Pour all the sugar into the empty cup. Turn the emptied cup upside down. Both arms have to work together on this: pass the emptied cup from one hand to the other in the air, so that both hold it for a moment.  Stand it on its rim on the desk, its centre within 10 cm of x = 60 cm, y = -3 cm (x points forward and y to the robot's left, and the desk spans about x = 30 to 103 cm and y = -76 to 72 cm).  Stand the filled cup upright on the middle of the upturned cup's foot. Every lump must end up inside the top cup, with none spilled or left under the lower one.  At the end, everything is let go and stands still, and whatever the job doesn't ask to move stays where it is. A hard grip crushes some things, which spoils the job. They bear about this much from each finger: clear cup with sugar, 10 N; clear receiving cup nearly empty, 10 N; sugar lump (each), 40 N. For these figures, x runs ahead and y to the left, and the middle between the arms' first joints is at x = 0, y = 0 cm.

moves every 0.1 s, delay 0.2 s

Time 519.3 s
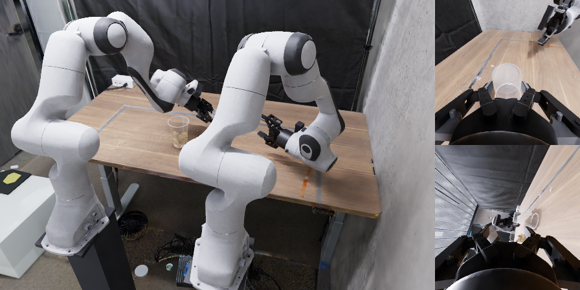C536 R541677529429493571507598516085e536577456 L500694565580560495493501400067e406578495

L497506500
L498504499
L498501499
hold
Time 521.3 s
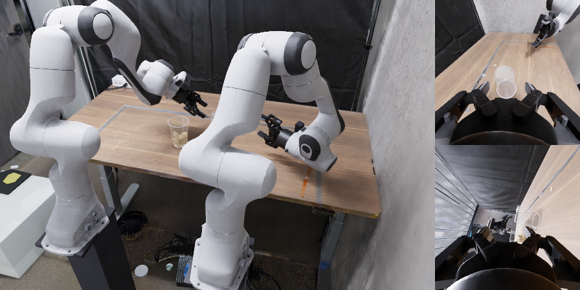C536 R541677529429493571507598516085e536576456 L486681561579562499495505400085e399566484

L457482475497501497500
L463485481498501497500
L461487486499502496500
L459490489499503495500
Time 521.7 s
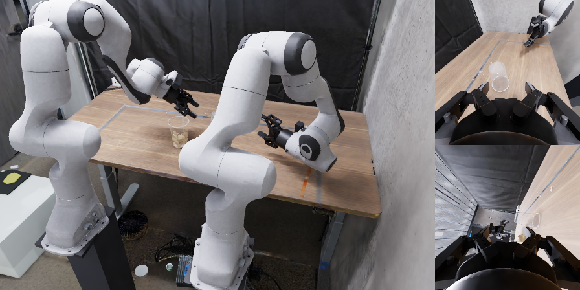C536 R541677529429493571507598516085e536576456 L477679556579561498495502400085e396561478

L454493492499504494500
L462494494499504495500
L460495494499504495500
L460495494499504495500
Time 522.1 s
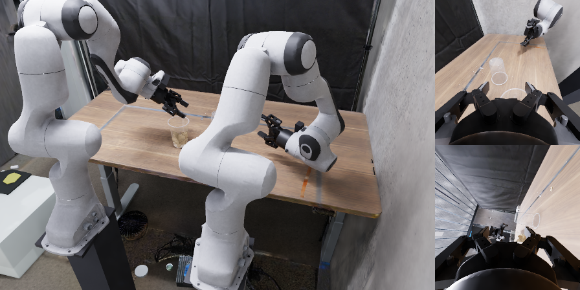C536 R541677529429493571507598516085e536576456 L464678554582557497495502400085e392559474

L455495494499505495500
L463495495499504496500
L461496495499504496500
L460497495499504495500
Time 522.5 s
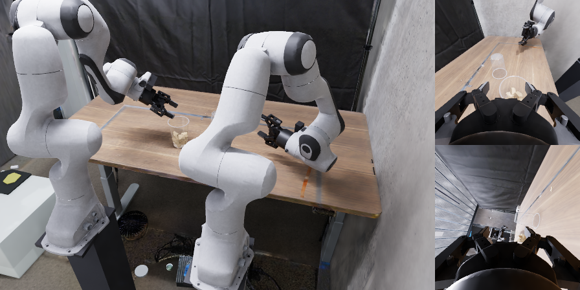C536 R541677529429493571507598516085e536576456 L452678555584554495494502400085e388559475

L456498495499505495500
L463498496499504495500
L465508497498505494500
L468519497498506492500
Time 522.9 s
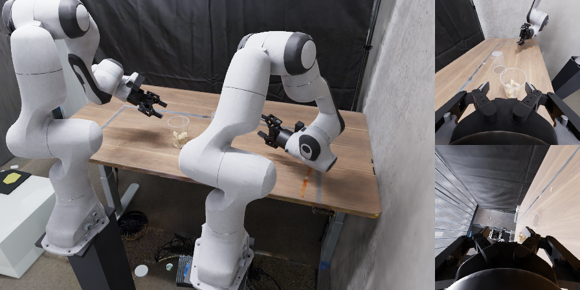C536 R541677529430493571507598516085e536576456 L440678555586551495493502400085e384559476

L466528498497507490500
L474524501497506492500
L482531504497506491500
L490533505498506491500
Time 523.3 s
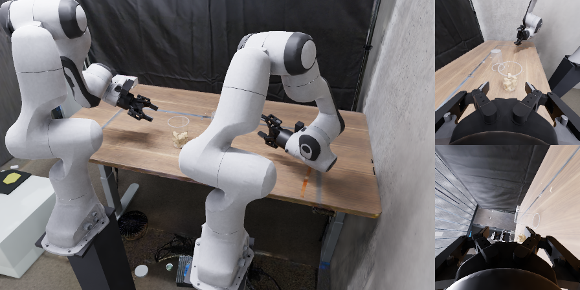C536 R541677529430493571507598516085e536576456 L430683553589545492490501400085e380562481

L495534504498507491500
L496533504498506492500
L495526504498505493500
L495521504499505494500
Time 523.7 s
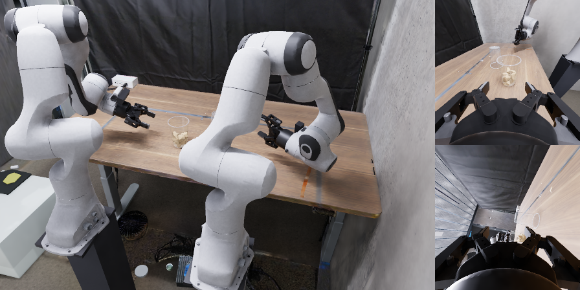C536 R541677529430493571507598516085e536576456 L429692553592538489488501401085e377569490

L495517504499505494500
L495514504499505495500
L495512503499505496500
L495511502499504496500
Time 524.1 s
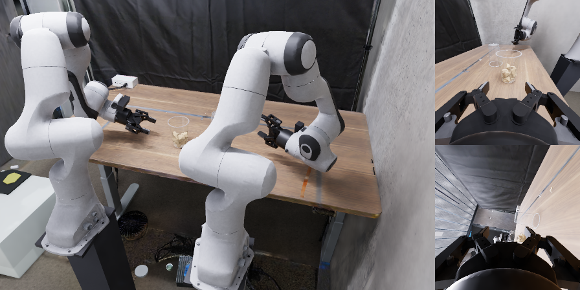C536 R541677529430493571507598516085e536576456 L429698553593534487486500401085e375575496

L495511502499504496500
L494511501499504496500
L494510501499504496500
L495507501499504497500
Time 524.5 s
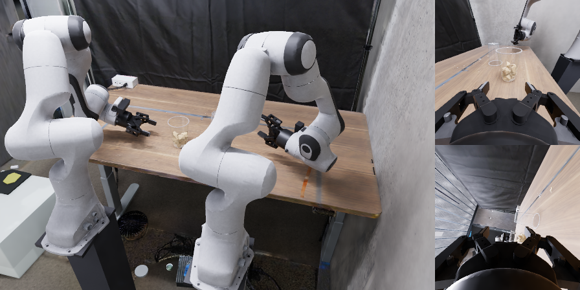C536 R541677529430493571507598516085e536576456 L428701554594532487486500401085e374578499

L495504501499504498500
L495502501499504498500
L496500500499504499500
L495500500499504499500
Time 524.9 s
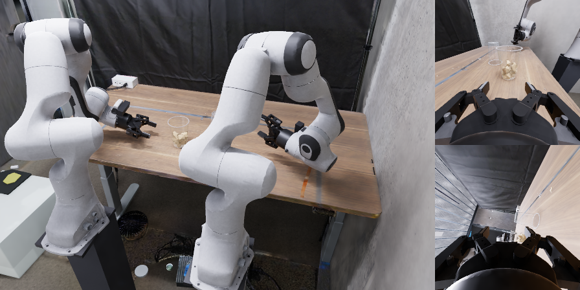C536 R541677529430493571507598516085e536576456 L428703554594531486485500401085e373580501

L496501500499503499500
L497501501
hold
hold
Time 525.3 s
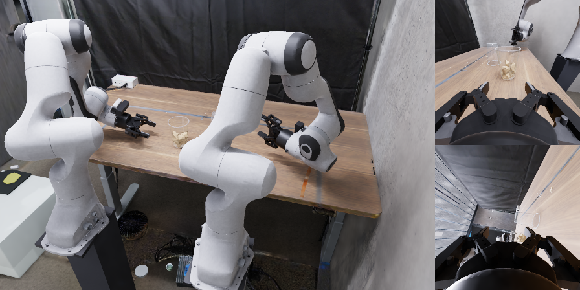C536 R541677529430493571507598516085e536576456 L427702554594529483482501402085e373581502

hold
hold
hold
hold
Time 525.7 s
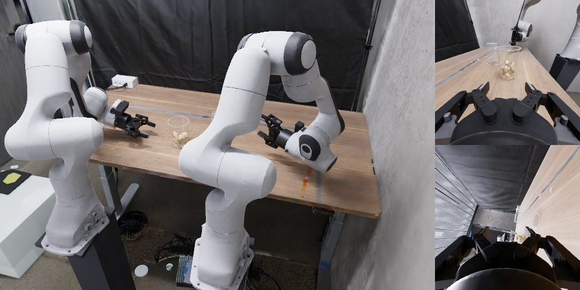C536 R541677529430493571507598516085e536576456 L427703554594529483482501402085e372582502

hold
hold
L511502497
L522505495
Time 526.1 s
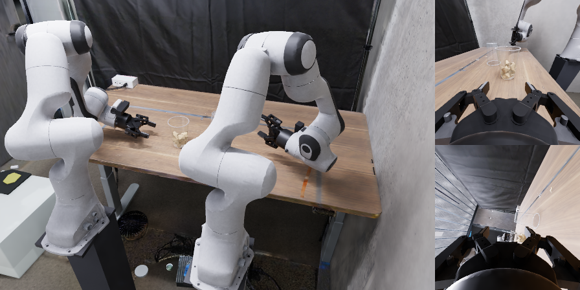C536 R541677529430493571507598516085e536576456 L427703554594529482482500402085e373582502

L536509493
L546512492
L539513493501497501500
L539514493501497501500
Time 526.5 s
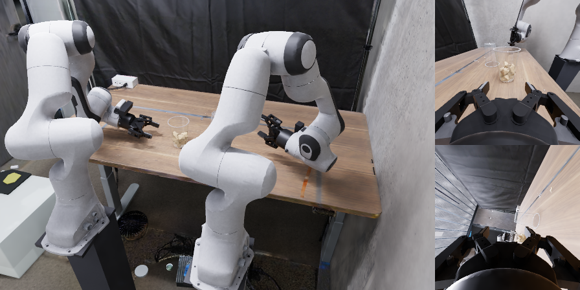C536 R541677529430493571507598516085e536576456 L434703553594528480479499402085e375582503

L537514493501496501500
L527512496502496501500
L525511495502497501500
L524510495503497501500
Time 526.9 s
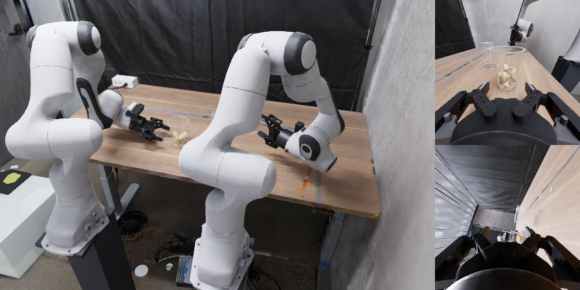C536 R541677529430493571507598516085e536576456 L446706550594528480479498402085e380583504

L518508497503497501500
L519508497503497501500
L518508497503497501500
L518508497503496501500
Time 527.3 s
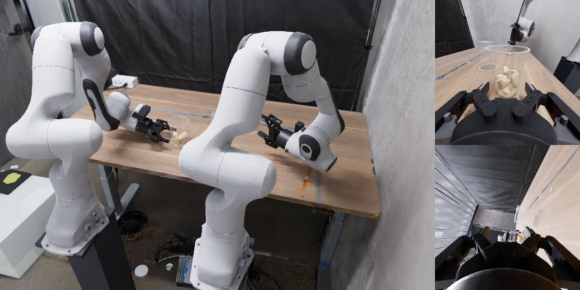C536 R541677529430493571507598516085e536576456 L451707549594528479479498402085e382584505

L514508497503496501500
L512508497503497501500
L510507497503497501500
L510507497503497501500
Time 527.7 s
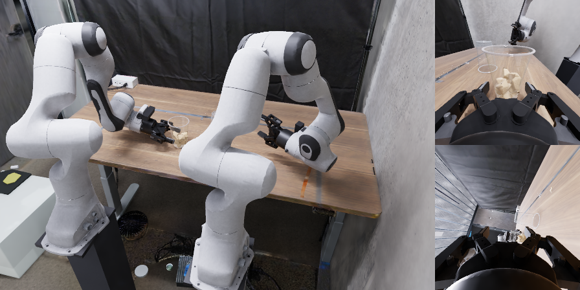C536 R541677529430493571507598516085e536576456 L456707549594528480480497402085e384584505

L511507498503497501500
L511507497503497501500
L511507497503497501500
L508507498503497501500
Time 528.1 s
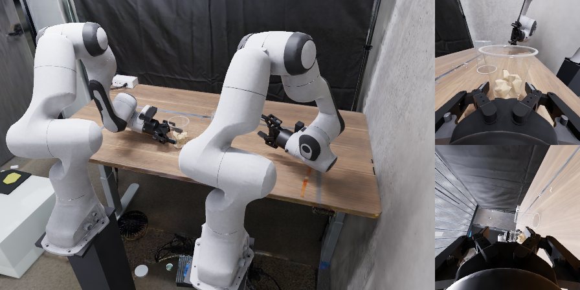C536 R541677529430493571507598516085e536576456 L459707548594528480480497402085e385585505

L505507499503497501500
L502506499504497501500
L501506500504497501500
L501506500503497501500
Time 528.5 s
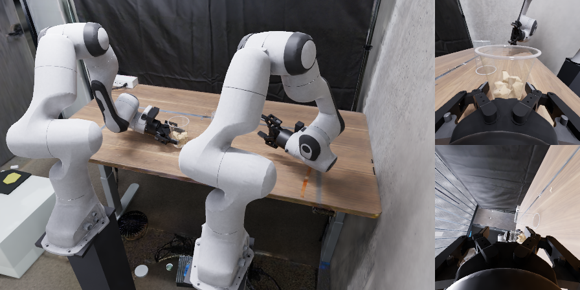C536 R541677529430493571507598516085e536576456 L461708548594528480480497402085e386585505

L501506500503497501500
L501504499502497501500
L501502498
hold
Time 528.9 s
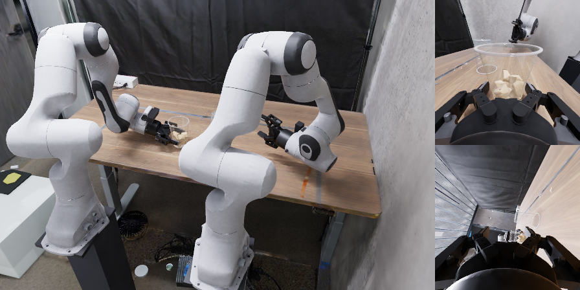C536 R541677529430493571507598516085e536576456 L461709548594529482481499402085e386585505

L498499500
L498498501
L498497502
L499498501
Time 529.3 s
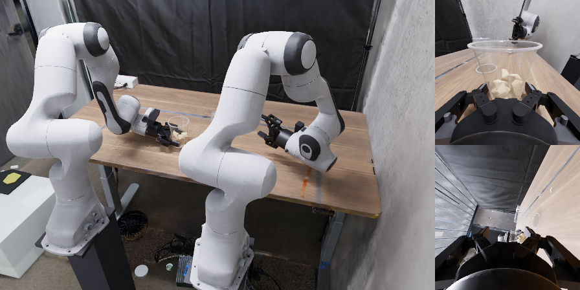C536 R541677529430493571507598516085e536576456 L461710547594530483482500402085e386585505

L500498500
hold
hold
hold
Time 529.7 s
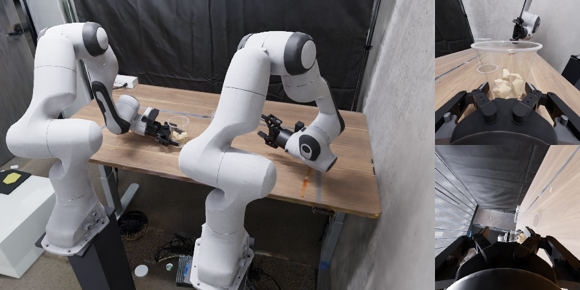C536 R541677529430493571507598516085e536576456 L461709548594529484483500401085e385585505

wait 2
L499499499500501500489
L499499499500501500489
L499499499500501500492
L499499499
L499488498
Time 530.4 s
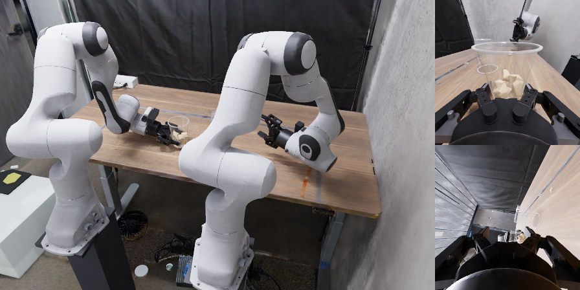C536 R541677529430493571507598516085e536576456 L461709548594529484483500401074e385584505

L499476498
L501464499
L503455499
L510442501
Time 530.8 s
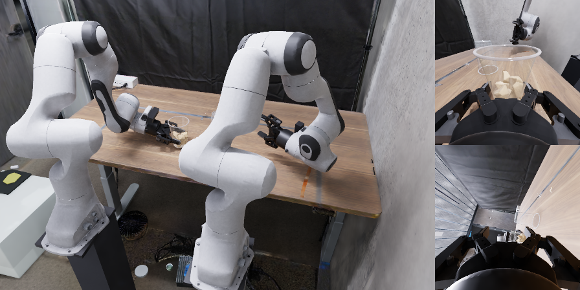C536 R541677529430493571507598516085e536576456 L461706549594530484483502402075e385581503

L515433502
L521425504
L524421505
L534426508
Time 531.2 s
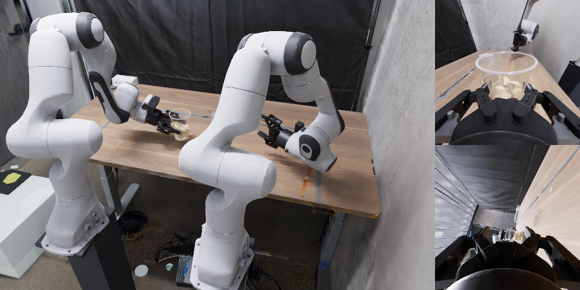C536 R541677529430493571507598516085e536576456 L464690550594530484482502402075e386573495

L543433511
L550453514
L553471518
L552486523
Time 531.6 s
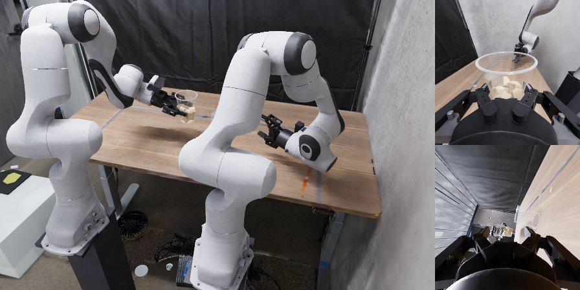C536 R541677529430493571507598516085e536576456 L474670552594530482481502402075e389566486

L539495522498498499500
L539501525497498499500
L538503526497498499500
L539504527497498498500
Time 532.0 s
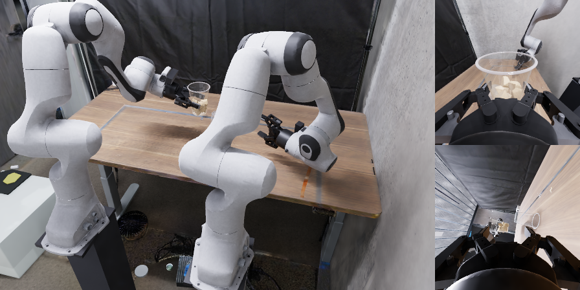C536 R541677529430493571507598516085e536576456 L486666555593531482480502402075e393566485

L539503525498498498500
L533503522498498498500
L529503521498498498500
L525502519497498498500
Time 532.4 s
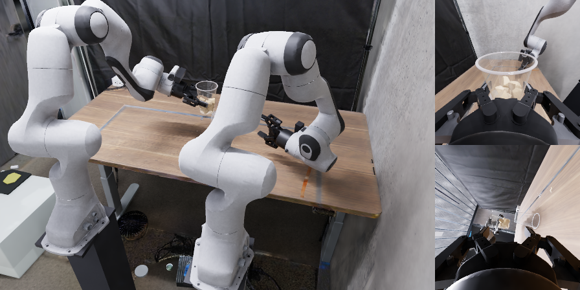C536 R541677529430493571507598516085e536576456 L494667559593531482480502402075e395569489

L523501518497498498500
L521501517498498498500
L520501516498498499500
L520501516498498499500
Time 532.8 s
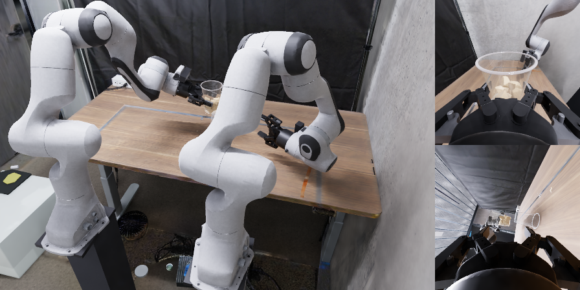C536 R541677529430493571507598516085e536576456 L498667561593531482480502402075e397571491

L520501515498498499500
L518501514498498499500
L515501513497498499500
L513501512497498498500
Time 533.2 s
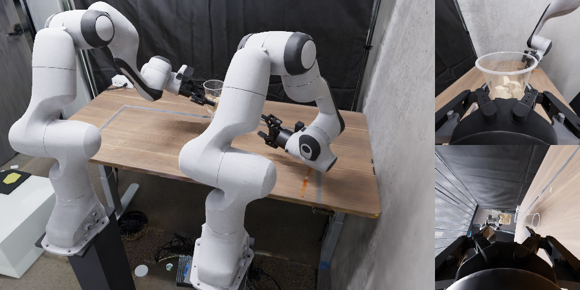C536 R541677529430493571507598516085e536576456 L501667562593531482480502402075e398572492

L511501511498498498500
L510501511498498498500
L510500510498498499500
L509500509
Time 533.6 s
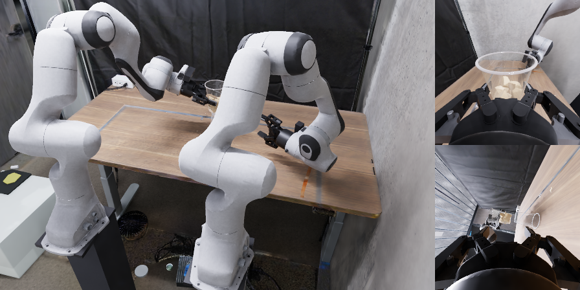C536 R541677529430493571507598516085e536576456 L502667563594531482481501402075e399573493

L507501507
L504501504
L501500502
hold
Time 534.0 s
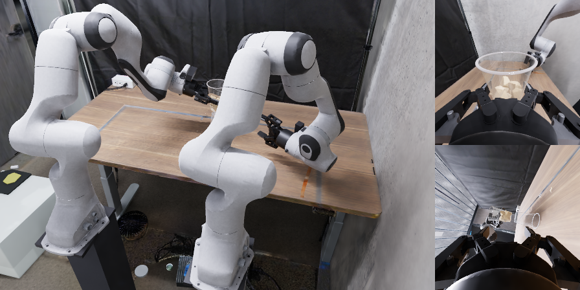C536 R541677529430493571507598516085e536576456 L504667565594530483482500402075e399574494

L498499499
L498499499
L498499499
L498499499
L498499499
L498499499
L498499499
L498499499
L498499498
L498499498
L498499498
L498499498
L499500498
L499500498
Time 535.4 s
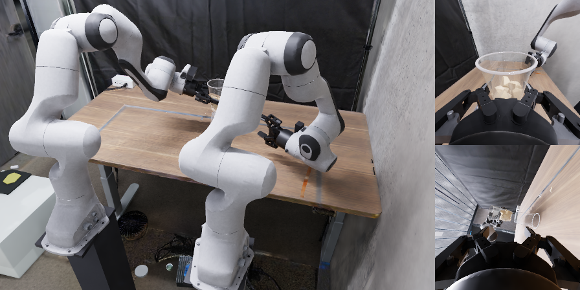C536 R541677529430493571507598516085e536576456 L504667565594530483482500402075e399574495

L499501497
L499501498
L499501498
hold
hold
